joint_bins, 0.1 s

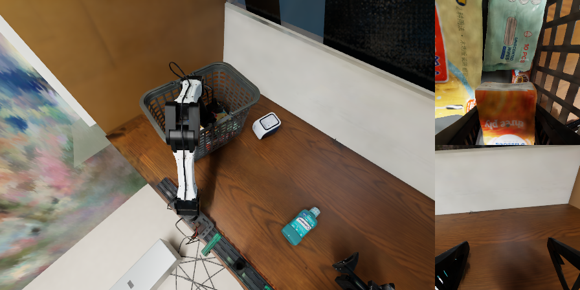R joints -7 1 1 -4 -2 2, 242 -268 181, 99 -7 -8, -7 -100 -2, 97. L joints 42 120 100 -79 17 48, 309 458 110, 9 -31 -95, -12 -95 29, 53. Camera -44 64 819, 38 36 -85, 69 -72 0

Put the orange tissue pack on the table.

128 128 128 128 128 128 255 128 119 130 124 127 125 128
